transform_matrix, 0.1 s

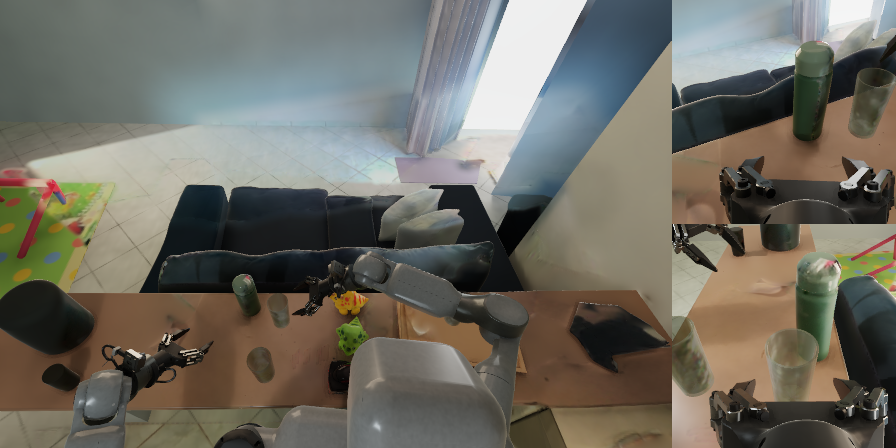R 439 210 141, -9 76 -64, 99 12 0, 89. L 290 466 163, 75 -27 -60, -34 -94 0, 89. Camera -48 57 1104, 66 3 -75, 8 -100 3
right matrix: -0.078 0.993 -0.089 0.439 0.639 0.119 0.760 0.210 0.765 0.003 -0.644 0.141; gripper: 0.089
left matrix: 0.567 -0.339 0.750 0.290 -0.201 -0.941 -0.273 0.466 0.799 0.004 -0.602 0.163; gripper: 0.089

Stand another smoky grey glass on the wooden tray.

right matrix: -0.079 0.993 -0.092 0.437 0.640 0.122 0.759 0.212 0.764 0.001 -0.645 0.139
